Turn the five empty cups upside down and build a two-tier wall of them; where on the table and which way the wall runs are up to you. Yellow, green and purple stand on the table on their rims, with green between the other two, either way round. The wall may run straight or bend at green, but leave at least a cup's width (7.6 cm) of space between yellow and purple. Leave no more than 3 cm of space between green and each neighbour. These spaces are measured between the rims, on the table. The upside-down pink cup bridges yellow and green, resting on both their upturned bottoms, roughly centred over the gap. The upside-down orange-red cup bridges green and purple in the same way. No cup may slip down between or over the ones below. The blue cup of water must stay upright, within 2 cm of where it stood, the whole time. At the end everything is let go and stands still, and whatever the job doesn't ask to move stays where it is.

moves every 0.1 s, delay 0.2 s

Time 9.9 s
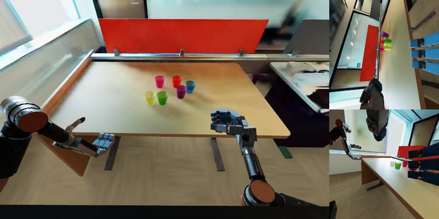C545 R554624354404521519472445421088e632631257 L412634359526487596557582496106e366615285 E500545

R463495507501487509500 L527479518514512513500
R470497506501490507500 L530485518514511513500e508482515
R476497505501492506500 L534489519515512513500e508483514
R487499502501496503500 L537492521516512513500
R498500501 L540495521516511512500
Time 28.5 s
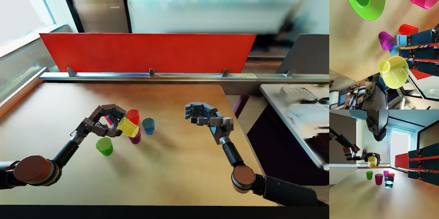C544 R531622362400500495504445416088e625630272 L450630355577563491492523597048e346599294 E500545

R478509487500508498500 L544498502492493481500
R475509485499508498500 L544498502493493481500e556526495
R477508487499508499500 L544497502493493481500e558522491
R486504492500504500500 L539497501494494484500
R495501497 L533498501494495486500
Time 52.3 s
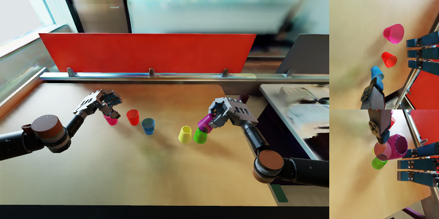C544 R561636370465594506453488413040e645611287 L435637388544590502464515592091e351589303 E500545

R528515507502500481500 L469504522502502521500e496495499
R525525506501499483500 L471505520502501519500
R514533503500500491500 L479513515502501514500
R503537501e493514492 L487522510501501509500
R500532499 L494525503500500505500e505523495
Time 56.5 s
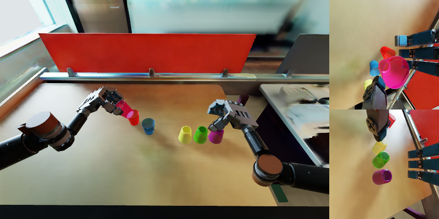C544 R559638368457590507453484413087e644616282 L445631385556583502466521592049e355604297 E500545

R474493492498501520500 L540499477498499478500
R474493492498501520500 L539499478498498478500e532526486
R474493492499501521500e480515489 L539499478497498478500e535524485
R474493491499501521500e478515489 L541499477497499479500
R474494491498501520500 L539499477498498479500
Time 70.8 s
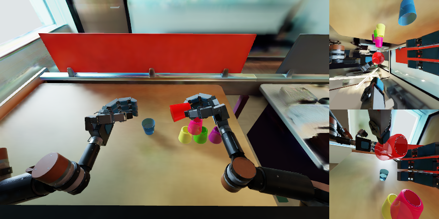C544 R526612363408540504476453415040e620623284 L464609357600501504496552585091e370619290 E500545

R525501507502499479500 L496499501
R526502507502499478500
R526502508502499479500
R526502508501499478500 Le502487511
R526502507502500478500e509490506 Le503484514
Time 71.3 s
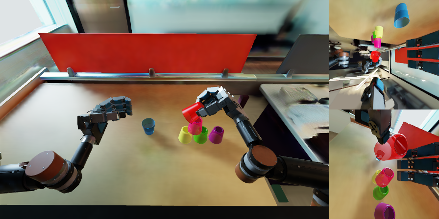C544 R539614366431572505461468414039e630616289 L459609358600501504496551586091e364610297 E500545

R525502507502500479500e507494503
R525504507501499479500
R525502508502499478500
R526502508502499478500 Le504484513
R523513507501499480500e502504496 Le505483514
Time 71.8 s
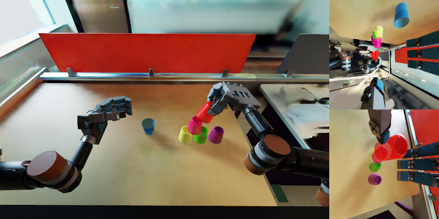C544 R555616370473596506452492412039e636610293 L459609358600501504496551586091e364606299 E500545

R521524506501500482500e499514489
R510533502500500492500
R502538500
R502533499 Le505485511
R502525499 Le506484512
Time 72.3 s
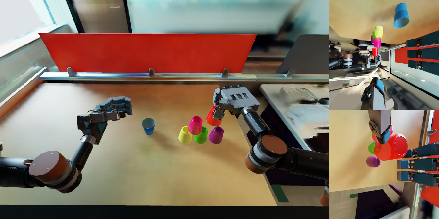C544 R565627373501600508453508412040e638611291 L459609358600501504496551586091e365603302 E500545

R501513500
R501504500
hold
hold
hold
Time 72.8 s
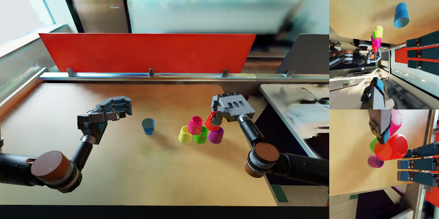C544 R565636373502600508453508412040e639614288 L459609358600501504496551586091e366600304 E500545

hold
hold
hold
hold
R499505500501500499500
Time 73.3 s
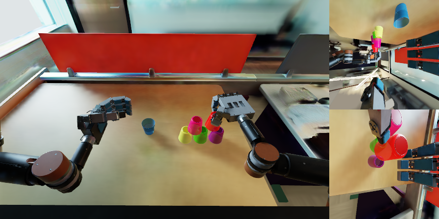C544 R565636373502600508453508412040e639614288 L459609358600501504495551586091e367599305 E500545

R499510500501500498500
R499511500
R499510501500500499500
R500509500
R500507500
R500506500
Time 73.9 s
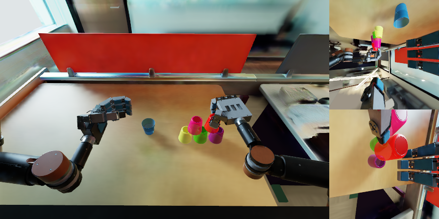C544 R565641373504600509454509412040e638615287 L459609358600501504495551586091e367599305 E500545

R500506500
R500504500
hold
hold
hold
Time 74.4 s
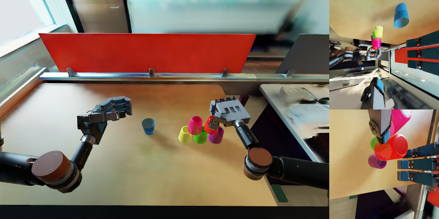C544 R565644373504600508454509412040e638615287 L459609358600501504495551586091e367599305 E500545

R500500498500500500540
R499500497500500500540
R498500497500500500528
R498500497500500500515
R499500498500500500506
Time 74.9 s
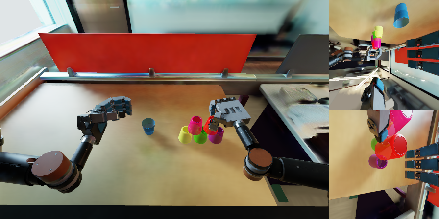C544 R565644373504600508453509412077e637616287 L459609358600501504495551586091e367599305 E500545

hold
R500484500
R500469500
R507457497
R515451494
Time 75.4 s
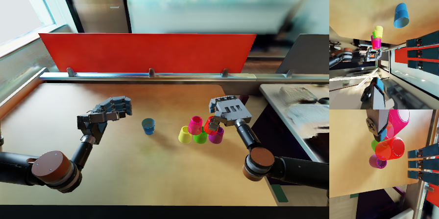C544 R565639372505600508453509412086e638615287 L459609358600501504495551586091e367599305 E500545

R526463490
R535477486e526501482
R532486488e521505480
R525490489
R513494494
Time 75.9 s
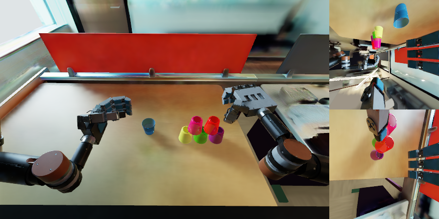C544 R575621367505600509454510412087e646611286 L459609358600501504496551586091e367599305 E500545

R503499499
hold
hold
hold
hold
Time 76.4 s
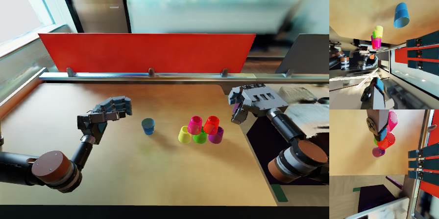C544 R582619364504600508454509412087e651611282 L459609358600501504496551586091e367599305 E500545

hold
hold
hold
hold
hold
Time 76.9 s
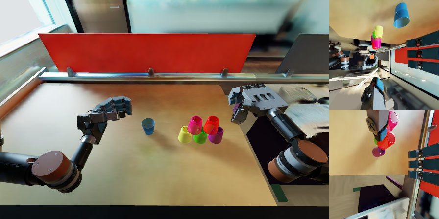C544 R582619364504600508454509412087e651611282 L459609358600501504496551586091e367599305 E500545

hold
hold
hold
hold
hold
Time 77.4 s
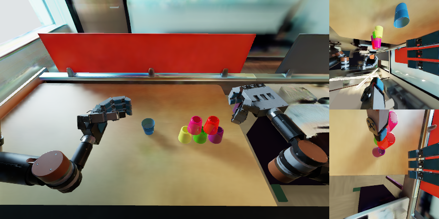C544 R582619364504600508453509412087e651611282 L459609358600501504496551586091e367599305 E500545

done
